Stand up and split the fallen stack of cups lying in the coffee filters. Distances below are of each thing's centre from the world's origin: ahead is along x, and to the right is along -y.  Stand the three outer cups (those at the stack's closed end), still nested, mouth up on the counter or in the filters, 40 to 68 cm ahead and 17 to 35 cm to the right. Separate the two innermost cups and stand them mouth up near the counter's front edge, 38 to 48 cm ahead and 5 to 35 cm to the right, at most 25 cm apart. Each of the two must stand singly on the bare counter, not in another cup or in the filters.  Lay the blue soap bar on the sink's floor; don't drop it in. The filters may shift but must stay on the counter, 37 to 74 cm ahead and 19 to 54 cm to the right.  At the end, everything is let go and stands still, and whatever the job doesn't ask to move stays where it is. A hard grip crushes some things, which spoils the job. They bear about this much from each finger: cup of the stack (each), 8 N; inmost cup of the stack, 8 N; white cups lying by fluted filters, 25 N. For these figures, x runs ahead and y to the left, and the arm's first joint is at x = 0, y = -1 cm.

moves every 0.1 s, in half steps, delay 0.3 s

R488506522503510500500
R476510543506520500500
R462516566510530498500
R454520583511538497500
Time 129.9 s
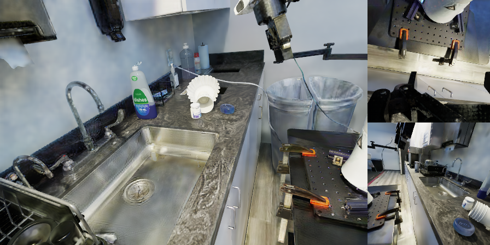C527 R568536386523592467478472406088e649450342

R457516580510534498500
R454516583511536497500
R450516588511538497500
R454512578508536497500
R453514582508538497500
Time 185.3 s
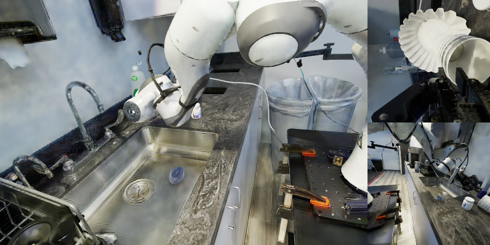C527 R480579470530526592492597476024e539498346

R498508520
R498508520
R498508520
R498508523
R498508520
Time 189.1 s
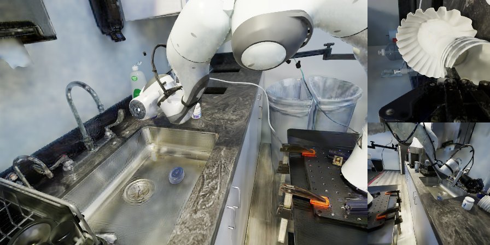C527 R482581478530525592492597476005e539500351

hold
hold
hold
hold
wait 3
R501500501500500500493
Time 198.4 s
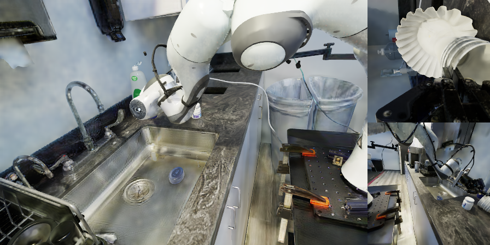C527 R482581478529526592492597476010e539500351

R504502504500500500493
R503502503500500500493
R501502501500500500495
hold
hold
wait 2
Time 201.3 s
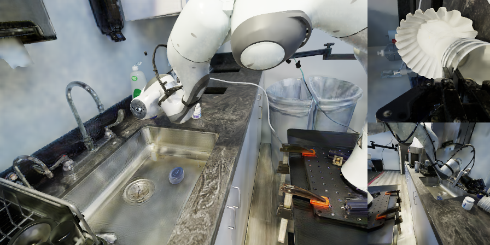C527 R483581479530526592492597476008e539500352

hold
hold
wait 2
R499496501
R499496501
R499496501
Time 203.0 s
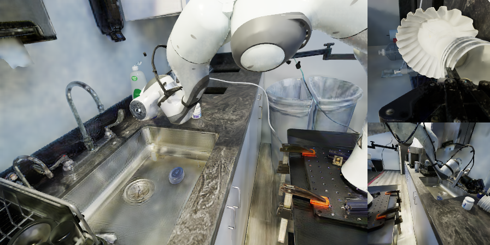C527 R482581478530525592492597477002e539500351

R495488415479504505498
R500484418472504506498
R503480418466504507498
R500472409461504507498
R505478425466502507498
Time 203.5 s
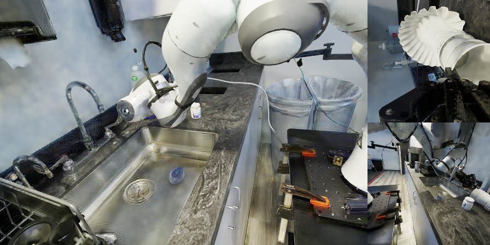C527 R474577465527528592490596474002e540496345

R514462439458502510498
R527450454449502513498
R539434473440502515498
R545422487434500518498
R552422497431498520498
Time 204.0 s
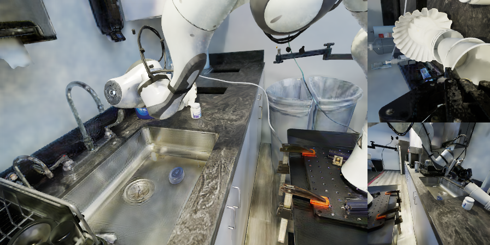C527 R471571455527542587486591460002e546485345

R557426498431496523498
R566442497436494525498
R572454494437494526498
R555474486453494521498
R559488484457494520498
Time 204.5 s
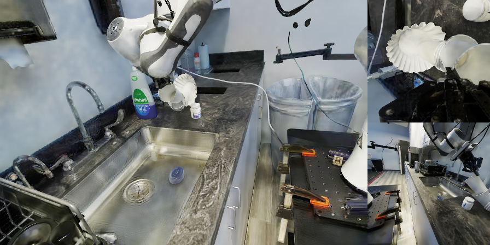C527 R481554459525572564476569431002e560467356

R563498485460494520498
R568504487462494519498
R576500495461494521498
R582496498460496522498
R581494496461496524498
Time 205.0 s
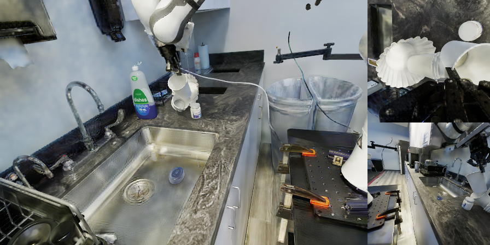C527 R493550461519587545471549418002e572458363

R582496498462496522498
R583500493462496522498
R586504490462498519498
R559502484472498515498
R556512481475498515498
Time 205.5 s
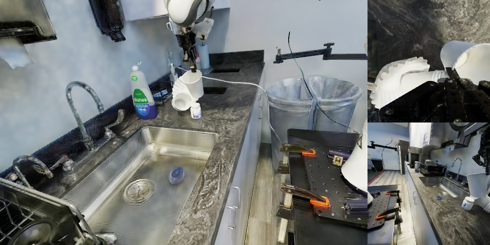C527 R511551467511597522467524409002e583453368

R556524479476496513498
R567534481474496514498
R556528484479498513498
R558532486482498513498
R558538483482498513498
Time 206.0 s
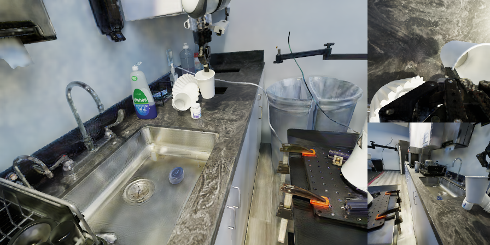C527 R523554468506600508466509406002e588452371

R563546483482498513498
R550536484485500513498
R551538490486500512498
R546538492488500510498
R545540493488500510498
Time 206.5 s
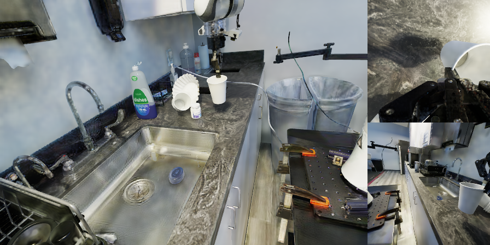C527 R537563468501600495466496406002e590452374

R541540495490500510498
R532532498492500509498
R520530497496500507498
R508526497497500506498
R500526497499500507498
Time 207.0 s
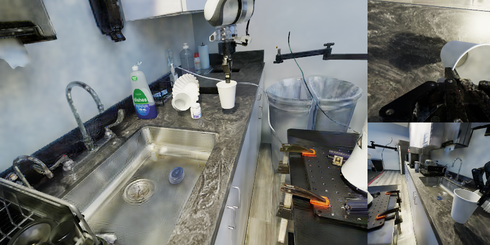C527 R545570467498599487466487407002e591453376

R499524499500500506498
R499524501502500507498
R499524504503500506498
R499524504503500506498
R499518504503502506498
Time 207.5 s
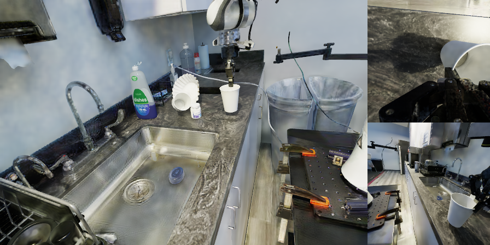C527 R547574466498599485467485407002e589454378

R496512504504502507498
R496508504504502507498
R494504503503500508498
R494502503503500508498
R494502503504500507498
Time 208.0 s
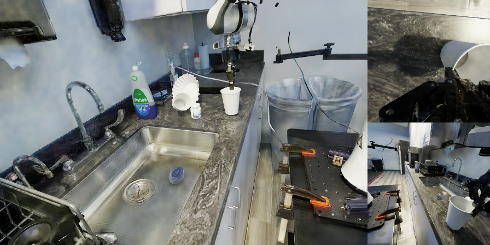C527 R548577466499599484467485407002e588455379

R496502502503502506498
R496500499
R496498496
R498496496
R498494496
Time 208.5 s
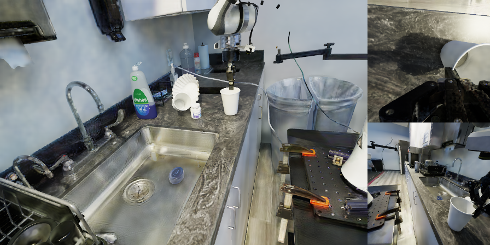C527 R547578467496599486466485407002e588455379

R500494497
R500496497
hold
hold
hold
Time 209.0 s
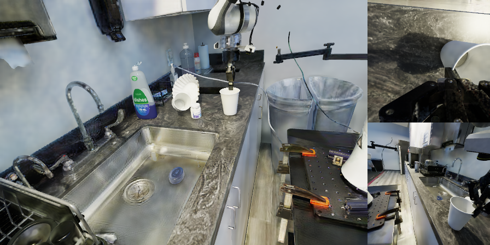C527 R547577467495599486467485407002e589454379

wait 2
R501504501
R501508501
R501510501
R500512503
R500510503500498500516
R499508504500498500516
R499506504500500500514
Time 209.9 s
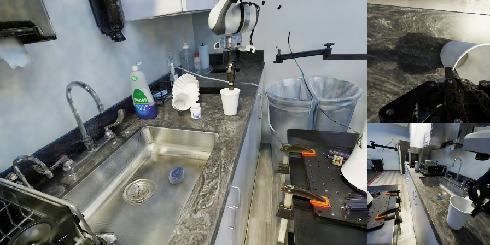C527 R547578466495599486466485407002e589454378

R497506506
R497506506
R499506504
R500506506
R500506506
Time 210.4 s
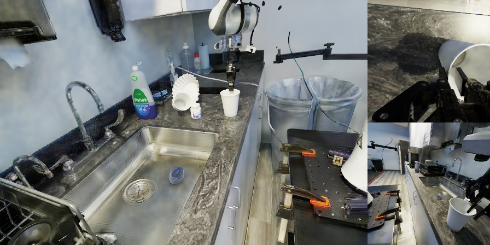C527 R547578466494599485467484407019e589454379

R499504504
R499502504
R499498504
R499468507
R500438511
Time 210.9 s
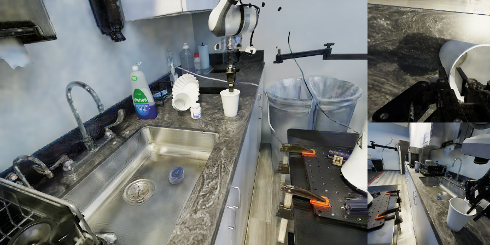C527 R547579466495599485467484407019e589454379

R485418508510496498500
R474404498518492495500
R454416482528488494500
R435436469537486493500
R425458463542486493500
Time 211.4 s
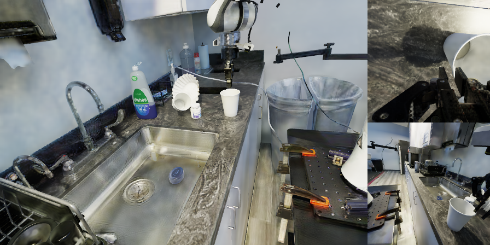C527 R545573470494599489469488406019e590454378

R422474457545486493500
R424482458545486496500
R425482460545484496500
R428484462544484497500
R430486464544484497500
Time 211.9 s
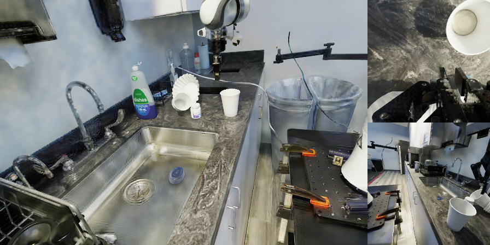C527 R529563469499598517480517403019e593450370

R428492465545484499500
R427496467545484499500
R425502468544484497500
R426506474544484497500
R449508485531490499500
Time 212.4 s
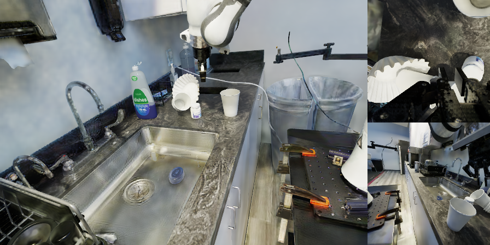C527 R515561465499590543492543410019e592449367

R455508493528492499500
R458502501528492499500
R456498506528492499500
R461498504525494499500
R465498505523496499500
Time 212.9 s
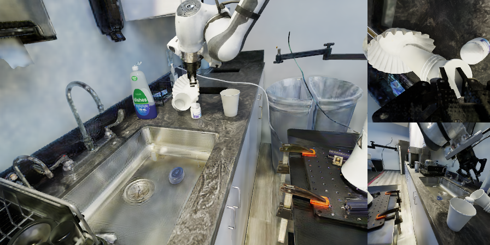C527 R502562460495578563502563422019e586451364

R472496506520496499500
R478494506518498501500
R482492508518498501500
R482492508517500500500
R483492506517500500500
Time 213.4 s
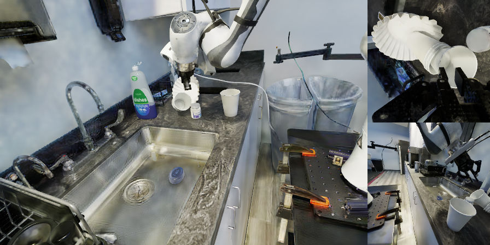C527 R495564459492571570506570429019e581453363

R485490508517500500500
R492488509514502500500
R499488510511502500500
R503486511510502498500
R506484511508502500500
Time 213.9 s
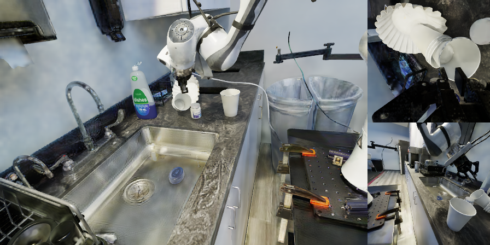C527 R492564458491567574508574434019e578454362

R505484510508504500500
R503488506507504501500
R501492501
hold
hold
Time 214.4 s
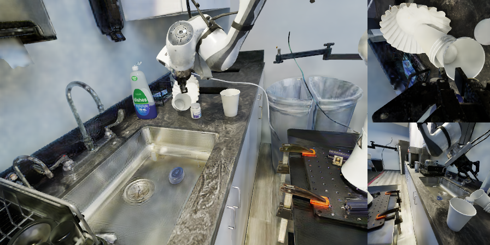C527 R491563459491564576507577436019e577454361

hold
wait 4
R495518517499490499508
R488534536499480499508
R483546547496476499506
R482552554494476500500
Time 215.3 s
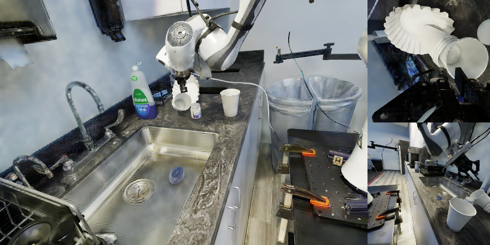C527 R492563459492563577507578438021e576455362

R477546550496478502500
R476536538496482502500
R475530529497488503500
R475524523497490503500
R477522519496492504500
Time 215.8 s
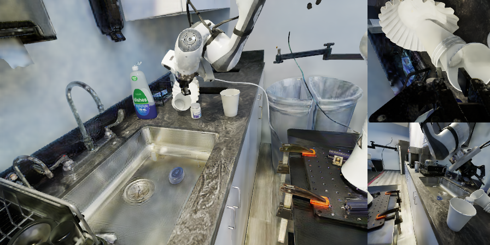C527 R491570467483564575516577439027e572459365

R479520519494494503500
R482520519494496503500
R485518519496496502500
R485518516494496503500
R485516510494496503500
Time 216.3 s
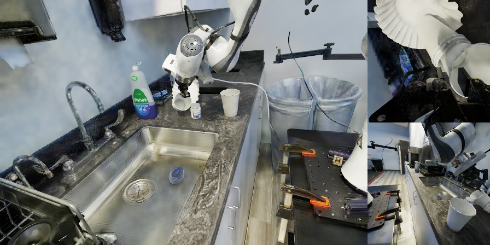C527 R489573471481563575518577439027e568462367

R486512506494496503500
R487510502496496504500
R489508500496496504500
R490508499496496504500
R492506500494496503500
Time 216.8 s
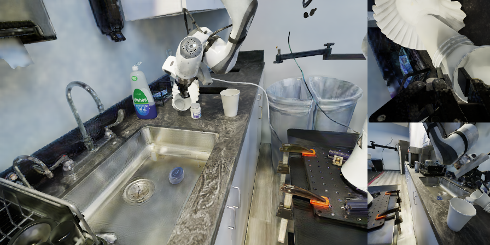C527 R488574473481563575519577439026e566464368

R493506502
R494504503
R497502500
hold
R497502497
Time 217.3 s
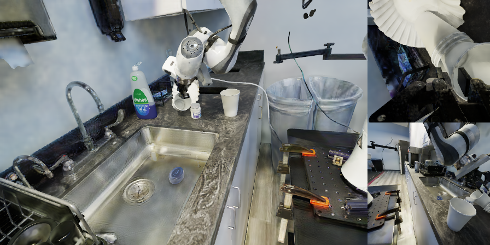C527 R487575473479564573518577438026e565465368

hold
hold
hold
hold
hold
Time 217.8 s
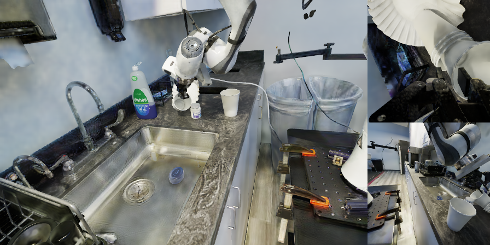C527 R487575473478565573518576438026e565465369

hold
hold
hold
R501498499500502500476
R501498499500502500476
R501498499500502500479
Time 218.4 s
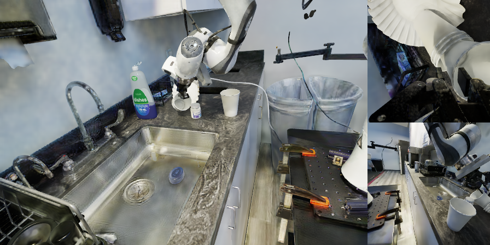C527 R487575473478565573519576438026e565465369

R503498500501500499490
hold
R503498500
hold
hold
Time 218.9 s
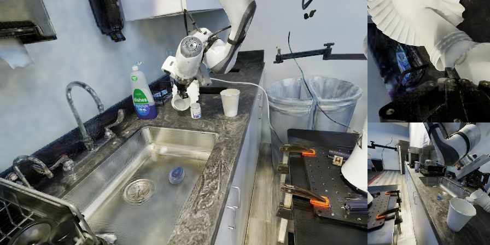C527 R487575473478565573519576438002e565465369

hold
hold
hold
hold
hold
hold
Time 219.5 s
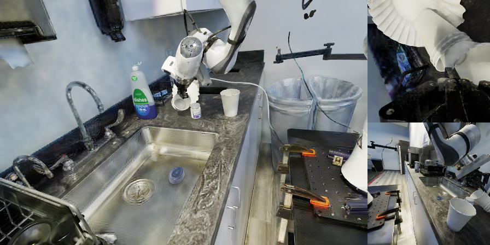C527 R487575473479565573519576438002e565465369

hold
R501498499500500500514
R501498499500500500507
hold
R501498499500500500495
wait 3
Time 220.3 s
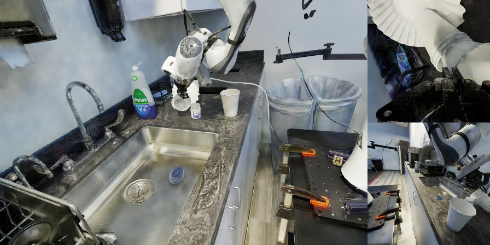C527 R487575473479565573519576438009e565465369

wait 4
R500502500500500500493
R500502500500500500493
R500500500500500500495
hold
hold
hold
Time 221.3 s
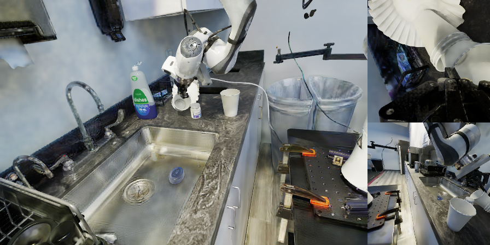C527 R487575473479565573519576438003e565465368

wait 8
R495496487501510501498
R488490475501520501498
R477486448499536501498
R468484426494544500498
R466474413484544499498
R468464412474542498498
R487442441463532501498
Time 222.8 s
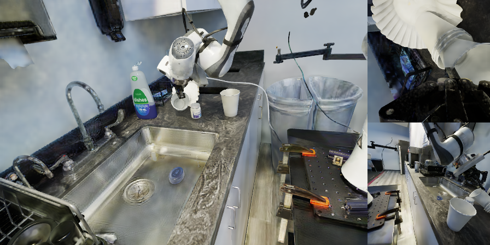C527 R484573468489564576509577437002e566463366

R502426469456524503498
R524420492451518506498
R535420503449516507498
R550434500448514509498
R558450491448514509498
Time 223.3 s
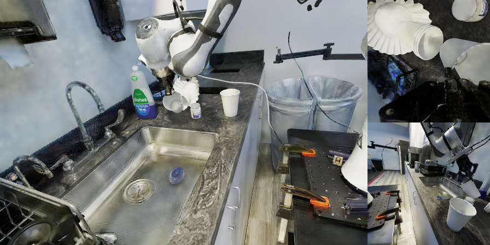C527 R482563454506579561494561421002e572459363

R569474482452514510498
R576492481454514511498
R565504481463512510498
R570512481465512511498
R576514478465512511498
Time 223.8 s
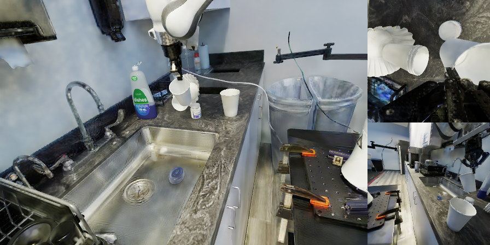C527 R494553452507594533484533407002e583453366

R569514480468512511498
R574518482471512511498
R576526481472512512498
R581532481472512512498
R559526490479510511498
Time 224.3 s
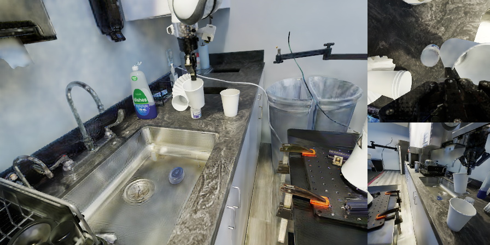C527 R509555448505599511477512403002e592450367

R559532493483510509498
R558540491486510509498
R565550490485512510498
R549540497489510509498
R548540504492510512498
